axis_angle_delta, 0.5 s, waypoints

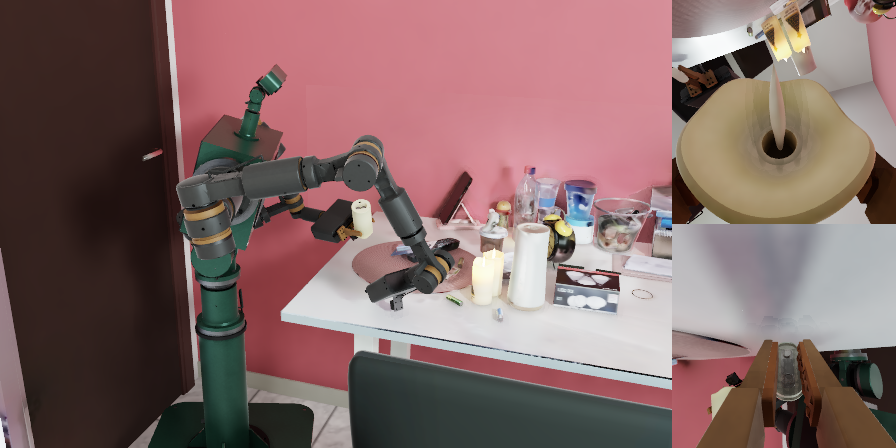R 437 -176 27, -48 63 -60, -80 -60 1, 10. L 404 96 109, 72 -68 9, 59 68 44, 52. Base. Camera 378 -1812 812, -3 94 -34, 100 3 0

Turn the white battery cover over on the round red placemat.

right position: 0.1 0.0 -0.5; rotation: 0.17 -0.98 0.05 0.3; gripper: 0.5
left position: 0.0 -0.3 -0.2; rotation: 0.42 0.43 -0.80 0.3; gripper: 1.1
